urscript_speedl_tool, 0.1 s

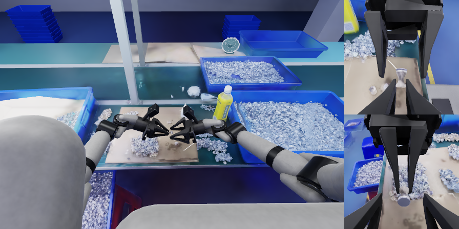R 6 557 445, -95 31 0, 3 9 100, 49. L -22 557 448, 91 41 -4, 0 -9 -100, 11. Base. Camera 691, 0 71 70, 100 -1 0

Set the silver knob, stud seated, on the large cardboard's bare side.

speedl(in_tool([-0.004, -0.002, -0.027, -0.01, -0.04, -0.04]), a=5) # right
rq_move(113) # right
speedl(in_tool([0.000, 0.000, 0.000, 0.00, 0.00, 0.00]), a=5) # left
rq_move(255) # left
set_base([0.000, 0.000, 0.00])
